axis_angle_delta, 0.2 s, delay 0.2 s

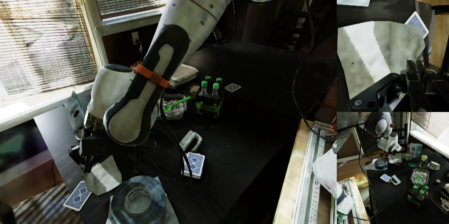R 624 384 80, 22 42 -88, 36 80 48, 8. Camera 193 488 554, 50 -62 -61, -80 -60 -5

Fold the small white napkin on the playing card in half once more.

position: -2.1 -1.0 1.7; rotation: 0.86 -0.36 0.38 5.4; gripper: 0.0
